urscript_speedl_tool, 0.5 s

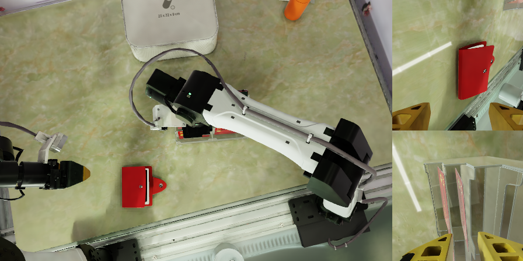R -3 708 143, -2 100 3, -8 -4 100, 20. L -287 722 11, 72 70 1, 70 -72 3, 50. Camera 808, 0 99 17, 100 0 0

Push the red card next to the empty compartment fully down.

speedl(in_tool([0.000, 0.000, 0.002, 0.01, 0.00, 0.01]), a=5) # right
rq_move(201) # right
speedl(in_tool([0.000, 0.000, 0.000, 0.00, 0.00, 0.00]), a=5) # left
rq_move(118) # left
